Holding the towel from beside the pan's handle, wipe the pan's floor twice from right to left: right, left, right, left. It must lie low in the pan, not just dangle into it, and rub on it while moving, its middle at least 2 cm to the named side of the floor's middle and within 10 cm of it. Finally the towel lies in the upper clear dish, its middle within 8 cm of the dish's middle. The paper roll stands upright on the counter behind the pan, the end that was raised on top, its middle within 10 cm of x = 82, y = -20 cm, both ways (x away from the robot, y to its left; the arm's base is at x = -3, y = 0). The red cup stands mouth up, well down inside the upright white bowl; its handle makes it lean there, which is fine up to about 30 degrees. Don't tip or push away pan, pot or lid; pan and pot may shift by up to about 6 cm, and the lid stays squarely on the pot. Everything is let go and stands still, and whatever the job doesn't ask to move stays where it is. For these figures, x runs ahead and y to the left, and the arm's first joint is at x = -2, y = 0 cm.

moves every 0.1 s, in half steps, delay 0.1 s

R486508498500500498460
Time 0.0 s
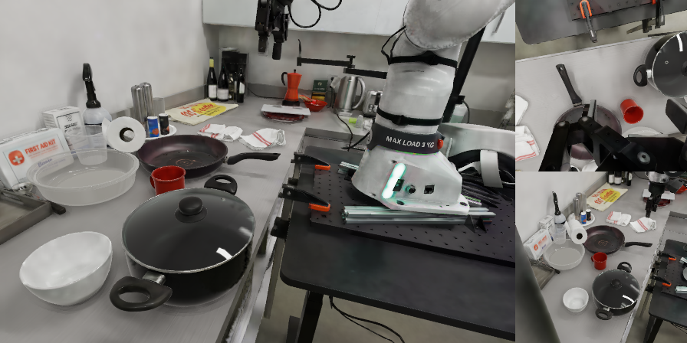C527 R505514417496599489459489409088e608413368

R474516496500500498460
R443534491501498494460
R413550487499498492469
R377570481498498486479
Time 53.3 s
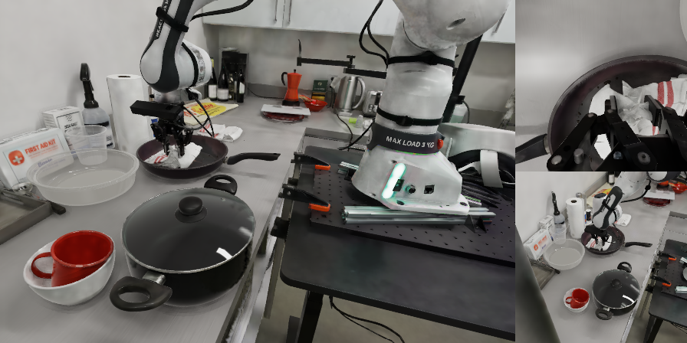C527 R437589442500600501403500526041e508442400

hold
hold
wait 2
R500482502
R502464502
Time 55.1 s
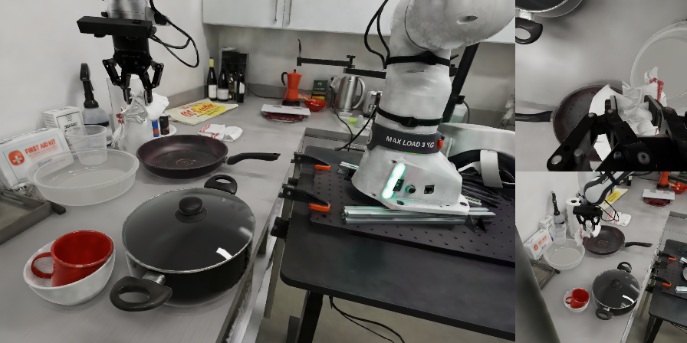C527 R424542414500600499400500493041e525421387

R299572494504440499490
R299604508504440499490
R336638516502456498490
R372658519502472500490
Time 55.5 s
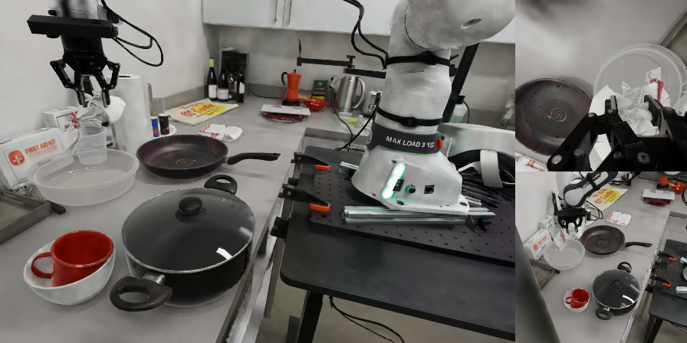C527 R398548408501600499407500463041e509438388

R416670524502486500490
R446670522502492502490
R466654523501494504490
R476638523501494506490
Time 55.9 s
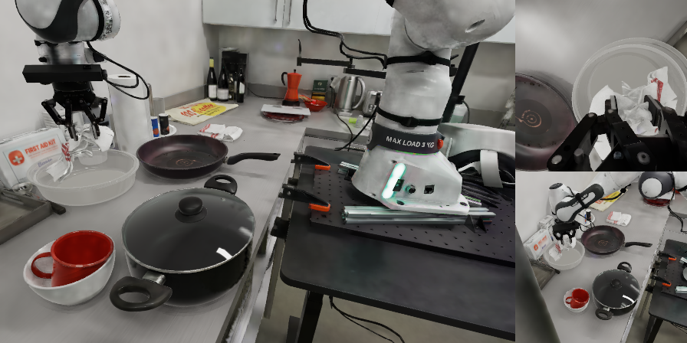C527 R392569409503600499409503459040e499455389

R485616522501494508490
R490600523501496508490
R493584521501496508490
R495574519500496510490
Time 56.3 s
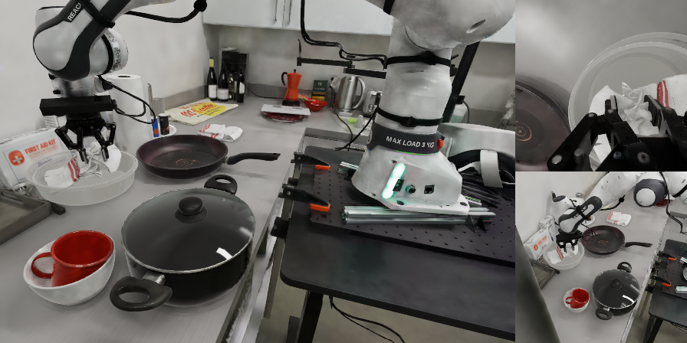C527 R394584412504600500409504459040e496463391

R490554515500496510490
R489540508501496508490
R485528504501494508490
R484522502501494508490
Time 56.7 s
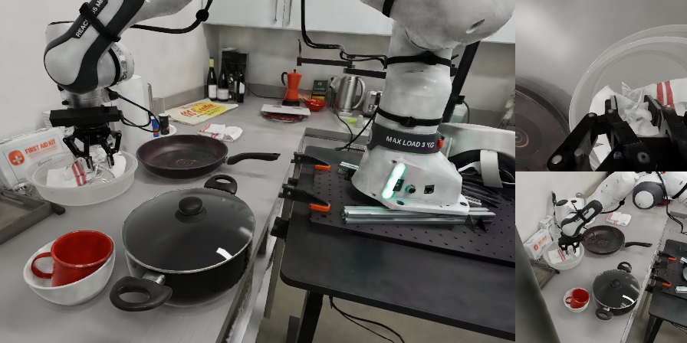C527 R395589413504600500409503459040e495466392

R484522502501494508490
R485522504501496508490
R487520504501496506490
R491518503
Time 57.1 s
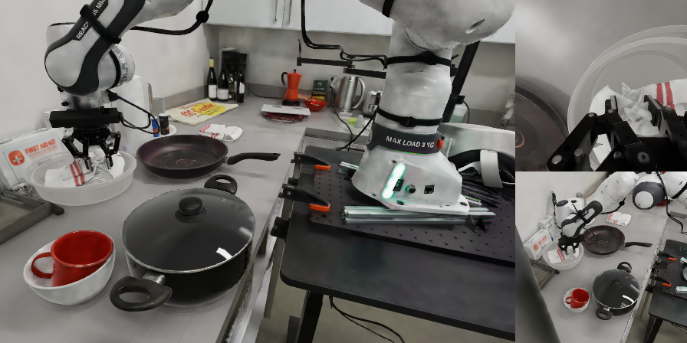C527 R394590413502600500409502458040e495466392

R496510501
R496502501
R496498501
R496496501
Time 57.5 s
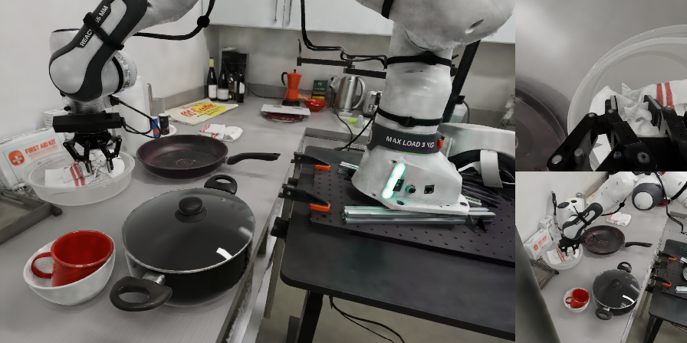C527 R394592414500600500410500457040e495468392

R496496499
R498496500
hold
hold
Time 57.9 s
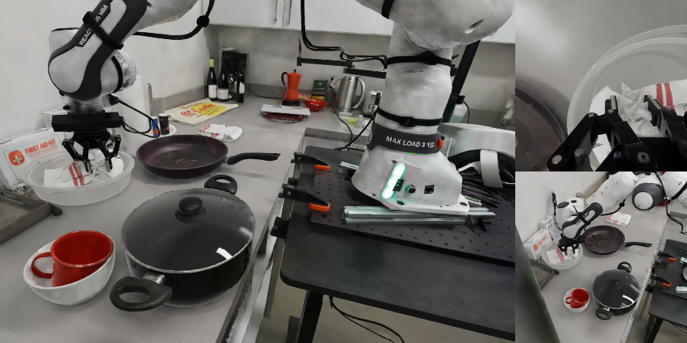C527 R393592414500600500410500457040e495468392

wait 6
R506500499
R512500498
R515500496
R519500495
R519500497500500500540
R517498496500500500540
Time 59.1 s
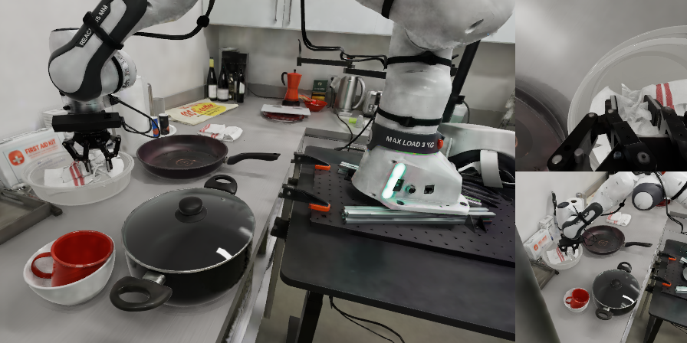C527 R393592414500600500410500457040e495468392

R515496496500500500540
R513496496500500500540
R512494498500500500531
R512494498500500500523
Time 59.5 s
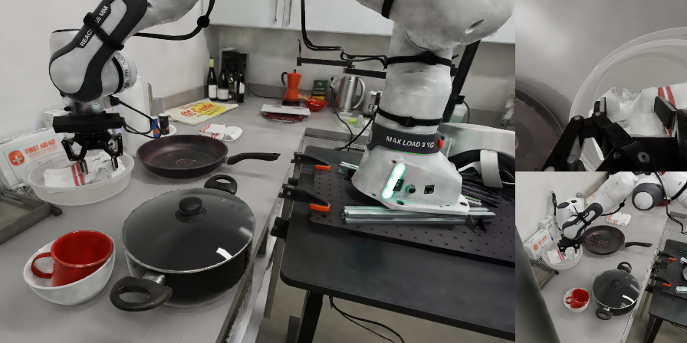C527 R394592413501600500410500457069e495468392

R512494498500500500514
R510494498500500500505
R508494499
R504494499
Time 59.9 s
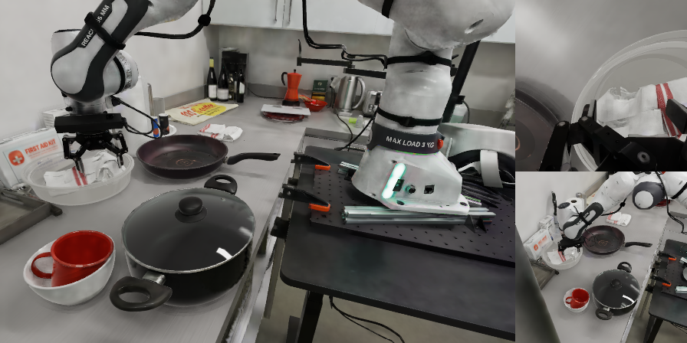C527 R395592413501600500410501457088e495467392

hold
hold
hold
R498504500
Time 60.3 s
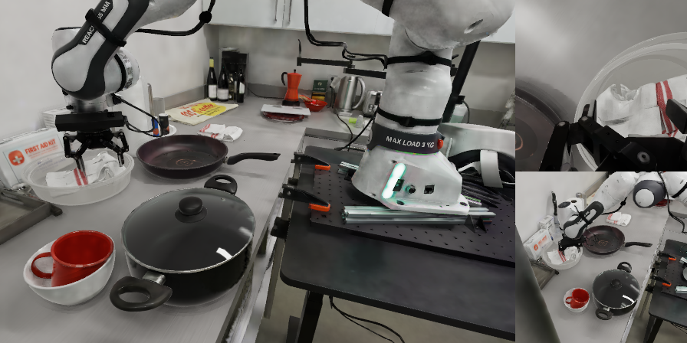C527 R396591413501600500410501457088e496465392

R498504500
R496484499
R496464501
R502426500
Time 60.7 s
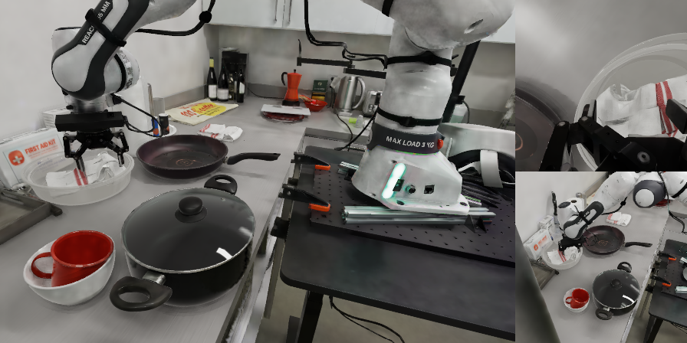C527 R395591413500600500410500457088e496464392

R510396500
R535366493
R560348489
R581350486499500494500
